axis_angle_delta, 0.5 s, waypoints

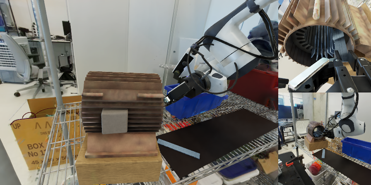R 606 249 156, -21 92 -34, 69 -11 -71, 22. Camera 267 423 365, 87 -27 -42, -26 -96 7

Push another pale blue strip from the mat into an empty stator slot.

position: 0.0 0.0 0.0; rotation: -0.77 -0.21 -0.60 0.3; gripper: 3.6
